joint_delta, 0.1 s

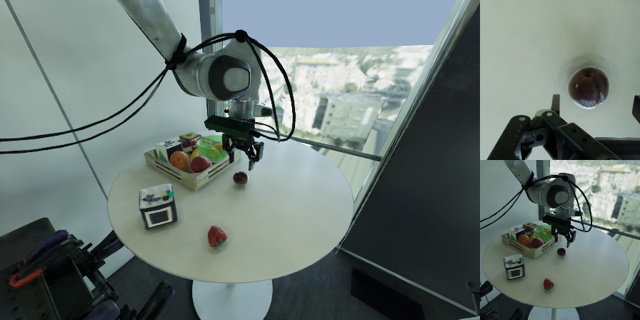R joints -6 32 -4 -106 3 138 -11, 638 -103 84, 0 0 -100, -2 100 0, 76. Camera 240 -365 377, 72 48 -50, 57 -82 3

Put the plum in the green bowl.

R500546502522503523500499
